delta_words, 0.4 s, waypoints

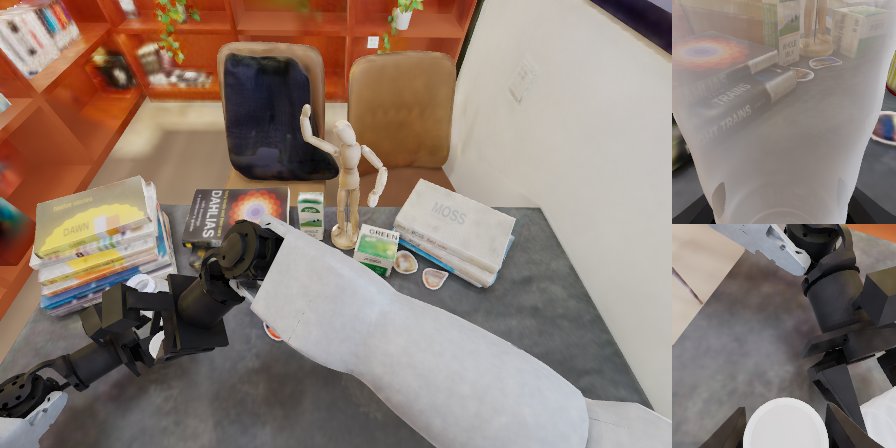R -238 433 113, -71 62 -33, -43 0 90, 39. L -292 538 193, 72 18 67, 68 1 -73, 56. Camera 606, 1 80 60, 100 -1 0

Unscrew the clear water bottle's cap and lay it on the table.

R right 38 down 96 near 55 tipnear 1 cw 12 close 39 L right 0 close 40
